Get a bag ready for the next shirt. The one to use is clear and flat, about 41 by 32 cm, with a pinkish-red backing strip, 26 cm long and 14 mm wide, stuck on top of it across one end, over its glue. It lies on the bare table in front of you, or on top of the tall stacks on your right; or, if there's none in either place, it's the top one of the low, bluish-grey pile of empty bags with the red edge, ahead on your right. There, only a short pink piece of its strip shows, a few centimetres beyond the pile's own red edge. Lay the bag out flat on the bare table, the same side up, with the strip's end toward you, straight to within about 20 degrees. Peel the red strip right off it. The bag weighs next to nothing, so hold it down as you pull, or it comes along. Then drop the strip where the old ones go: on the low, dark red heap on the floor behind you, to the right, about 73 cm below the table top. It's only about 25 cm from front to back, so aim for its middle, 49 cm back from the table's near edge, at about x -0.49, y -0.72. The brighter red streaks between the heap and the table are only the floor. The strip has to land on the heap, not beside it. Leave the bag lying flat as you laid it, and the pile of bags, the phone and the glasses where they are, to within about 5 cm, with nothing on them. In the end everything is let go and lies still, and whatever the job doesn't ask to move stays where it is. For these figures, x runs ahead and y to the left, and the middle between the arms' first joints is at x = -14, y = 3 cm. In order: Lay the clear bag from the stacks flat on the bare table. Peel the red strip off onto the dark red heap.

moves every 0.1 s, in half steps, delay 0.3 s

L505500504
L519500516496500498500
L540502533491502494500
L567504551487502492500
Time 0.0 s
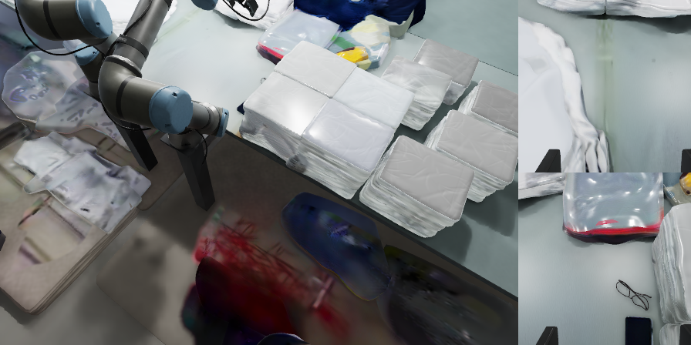C561 R492672511527587542582503443087 L365675600528588538582499443087

L596512565483502490500
L628524572480502489500
L661540573476504490500
L694560565475504493500
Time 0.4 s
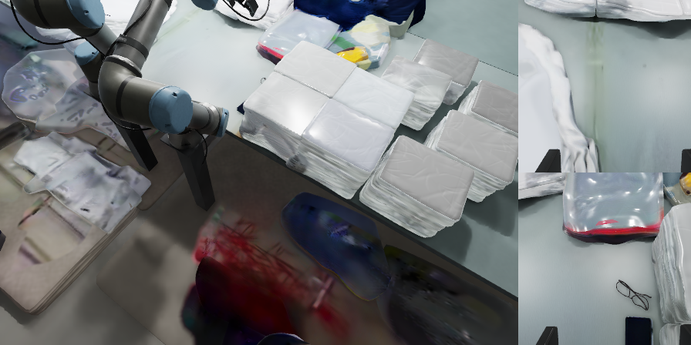C561 R492672511527587542582503443087 L375676607532589532581491442087

L725582551472502495500
L751606525472502498500
L766626493471502501500
L776644459472502505500
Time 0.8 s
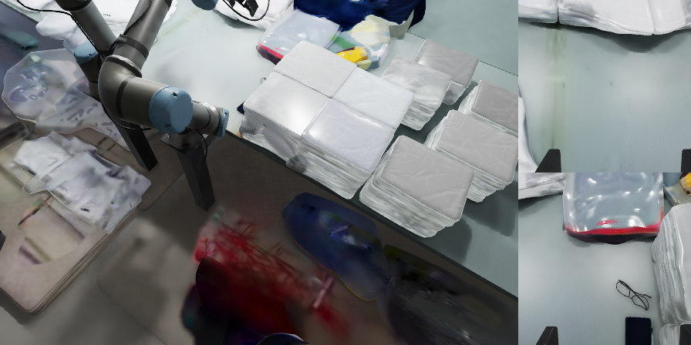C561 R492672511527587542582503443087 L408686619537591517579478443087

L675598464483502504500
L670604443485502506500
L671618420485502506500
L657606425485500506500
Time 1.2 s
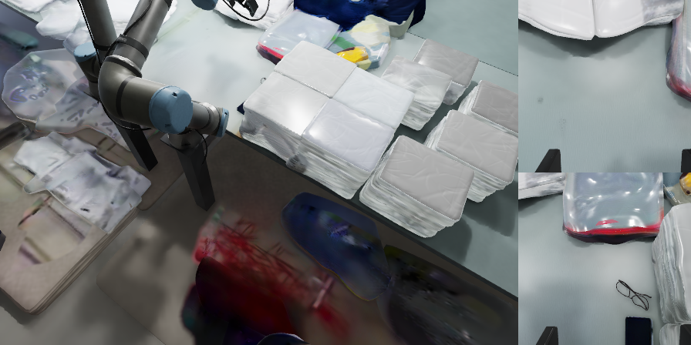C561 R492672511527587542582503443087 L454709615536593501579470447087

L633602418487500506500
L627602409490500507500
L651632378489502508500
L608602403493500507500
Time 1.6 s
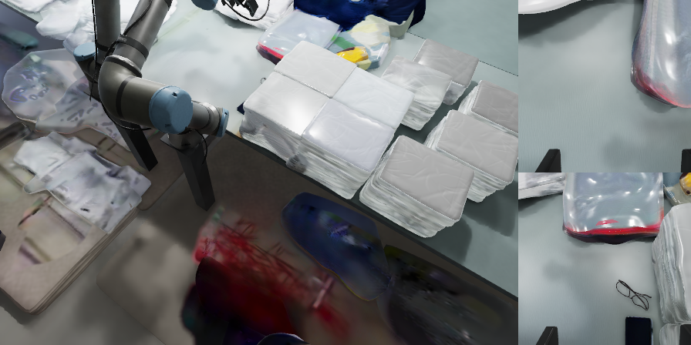C561 R492672511527587542582503443087 L477726604533594493580468449087

L563564437495500506500
L528528473
L507506493
hold
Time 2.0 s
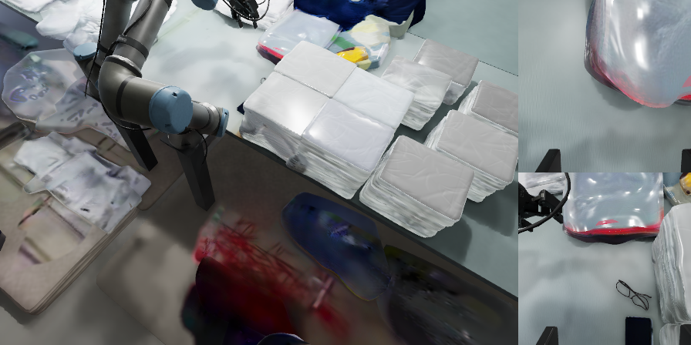C561 R492672511527587542582503443087 L499745585528595488581469450087

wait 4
L505506507
L515516521503500508500
L527530539507498517500
L538542554510498525500
L541552559512498528500
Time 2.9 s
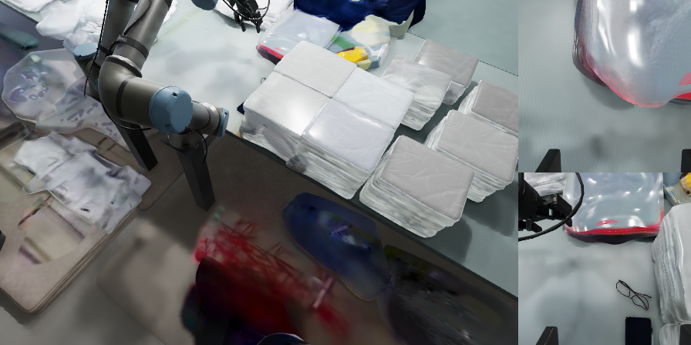C561 R492672511527587542582503443087 L501747585527595487582470450087

L538554559512500528500
L533550550514500527500
L523544537510500522500
L513530522509500516500
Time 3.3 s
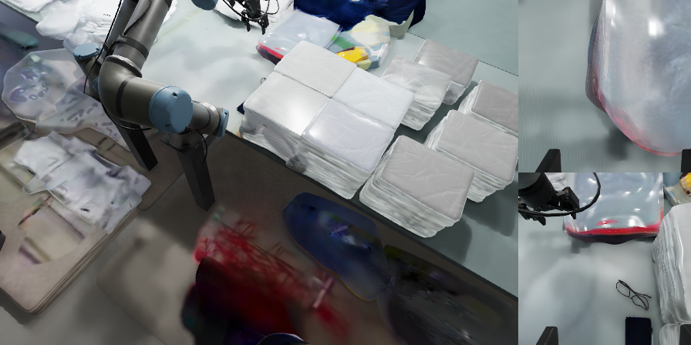C561 R492672511527587542582503443087 L508755595511599495586488450087

L505514511503500508500
L501504504
hold
hold
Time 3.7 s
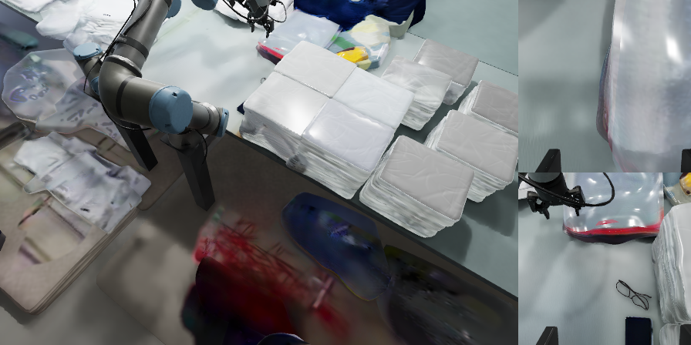C561 R492672511527587542582503443087 L511761600500600500586500449087

hold
L498500501500500500460
L500500500500500500460
L500500500500500500460
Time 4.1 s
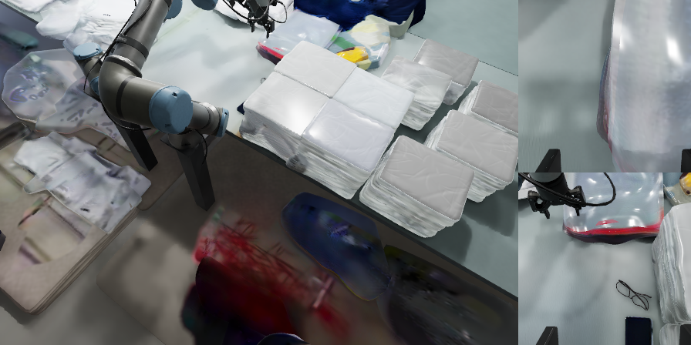C561 R492672511527587542582503443087 L511761600500600500586500449086

L500500500500500500460
L500500500500500500460
L500500500500500500460
L500500500500500500473
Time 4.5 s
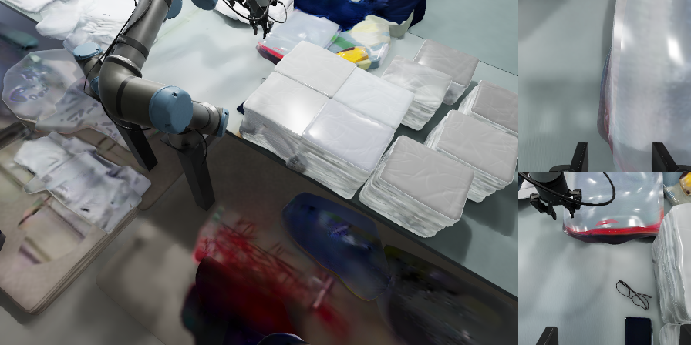C561 R492672511527587542582503443087 L511761600500600500586500449044

L500500500500500500490
L500500500500500500493
L500500500500500500493
L500500500500500500493
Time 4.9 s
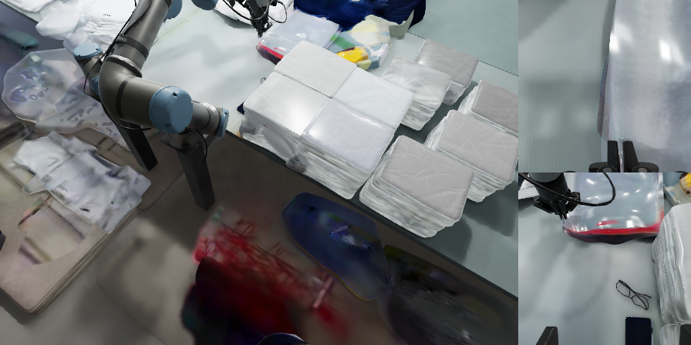C561 R492672511527587542582503443087 L511761600500600500586500449006

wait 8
L500500500500500500523
L500500500500500500523
L500500500500500500523
L500500500500500500509
hold
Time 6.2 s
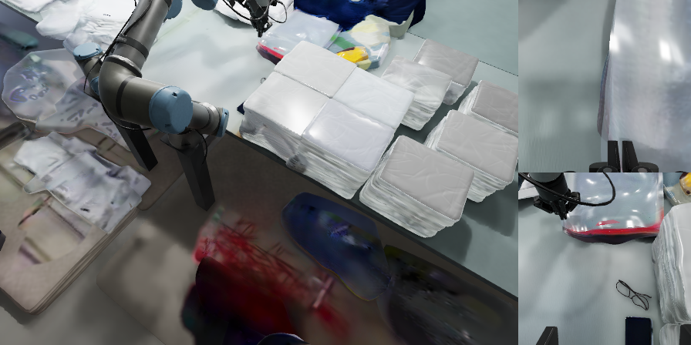C561 R492672511527587542582503443087 L511761600500600500586500449019

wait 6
L500502500
L499504498
L499506498
L499508498
hold
L499504498500500500471
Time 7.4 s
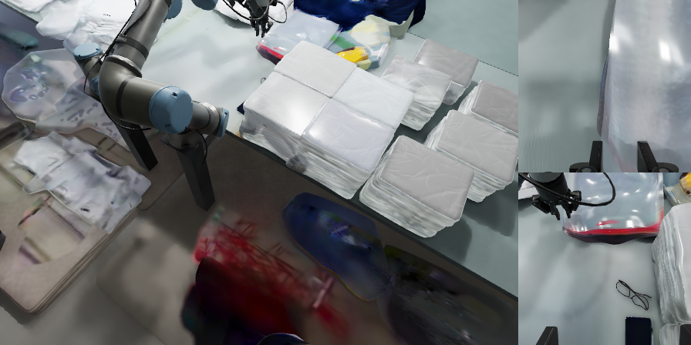C561 R492672511527587542582503443087 L511762600500600500586500449029

L499502498500500500471
L499502498500500500474
L500498500500500500491
L500498500500500500491
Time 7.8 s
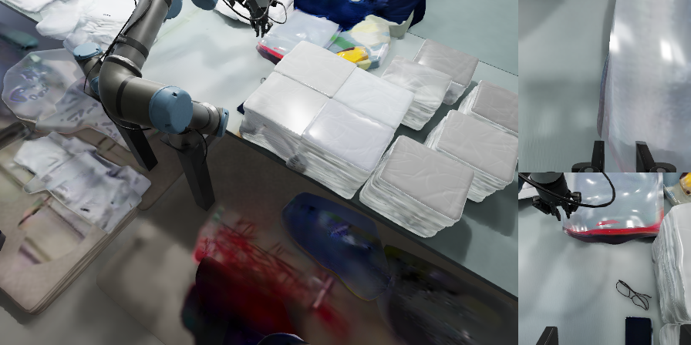C561 R492672511527587542582503443087 L511763600500600500586500449009

L500498500500500500491
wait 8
L497488499
L494476499
L492466498
L492468498
L492468498
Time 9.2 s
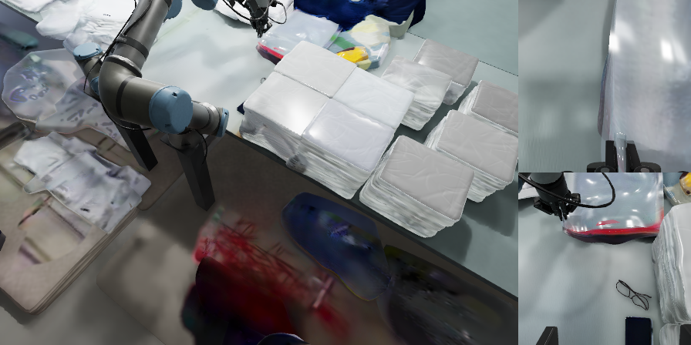C561 R492672511527587542582503443087 L511761600500600500586500449009

L492468498
L491468501
L493470500
L496484501
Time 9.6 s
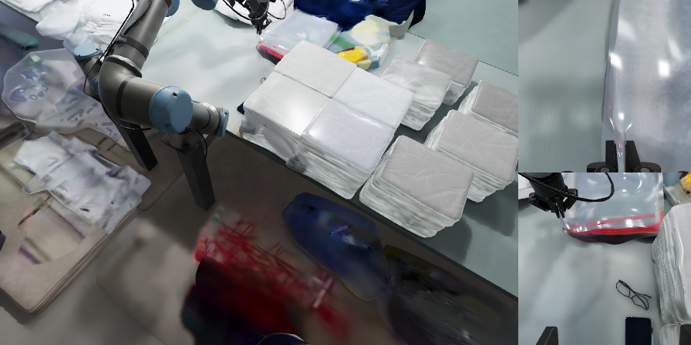C561 R492672511527587542582503443087 L509755600500600500586500449009

L497494499
hold
hold
L490500507
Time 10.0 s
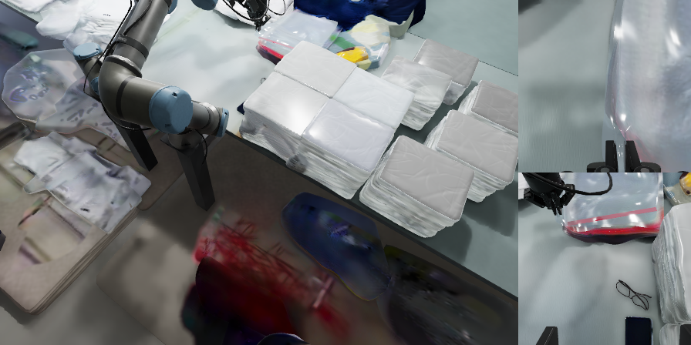C561 R492672511527587542582503443087 L508751599500600500586500449009

L462492526
L419482549
L374474568
L339470573
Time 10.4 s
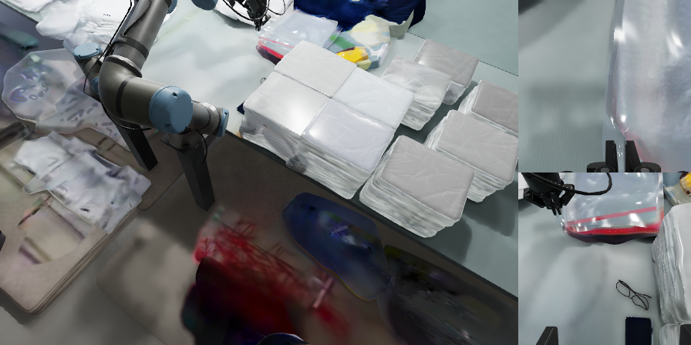C561 R492672511527587542582503443087 L507750601500600500586500449009

L312472570
L295476555
L287484536500502500491
L292492516
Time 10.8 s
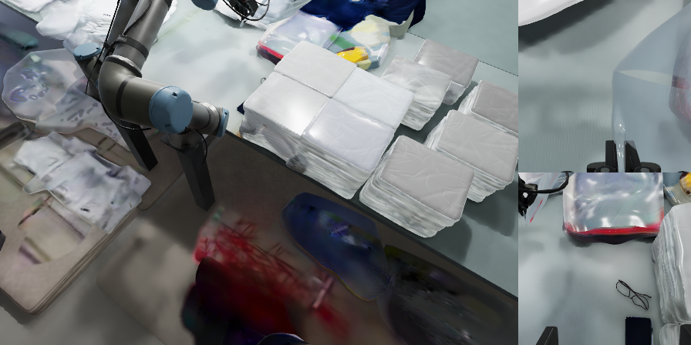C561 R492672511527587542582503443087 L480745613500600500586500449009

L309500499
L339506485
L375508482
L422506486
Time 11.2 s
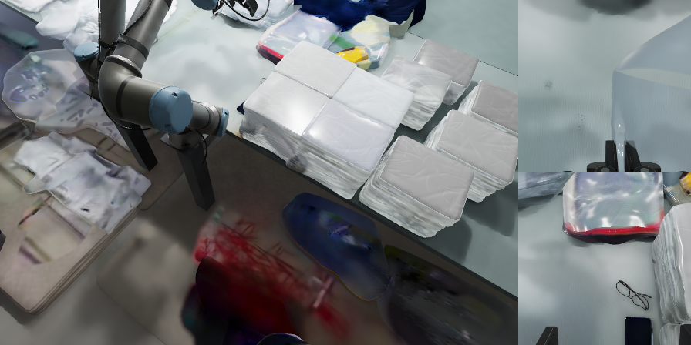C561 R492672511527587542582503443087 L443743617500600500586500449009

L464506493
L491502497
hold
hold
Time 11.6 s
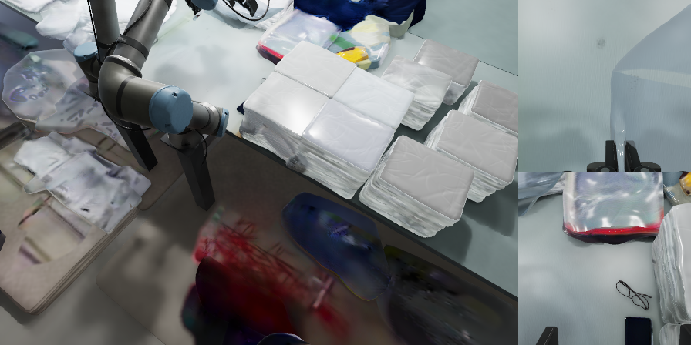C561 R492672511527587542582503443087 L426744615500600500586500449009

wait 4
L495504493
L480512475
L460524445
L437536417
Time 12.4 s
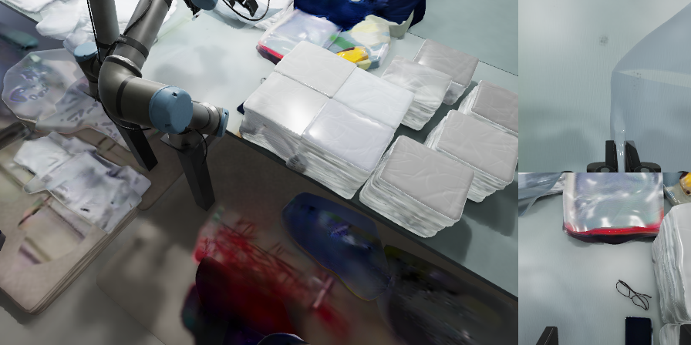C561 R492672511527587542582503443087 L426745614500600500586500449009

L420548392
L409558376
L400566360
L398570354
